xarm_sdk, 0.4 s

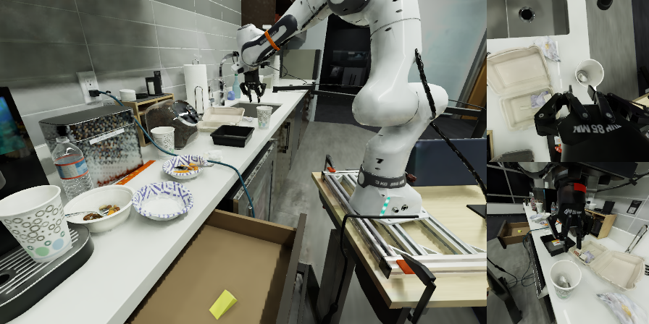R 355 -596 160, -16 -31 -94, -90 44 1, 44. Camera 426 613 377, -1 -90 -43, -100 1 0
arm.set_servo_cartesian([355.2, -595.9, 159.7, 179.5, -20.2, -115.8])
arm.set_gripper_position(423)

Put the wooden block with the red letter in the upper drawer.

arm.set_servo_cartesian([431.3, -576.3, 143.2, 178.0, -9.0, -103.4])
arm.set_gripper_position(426)
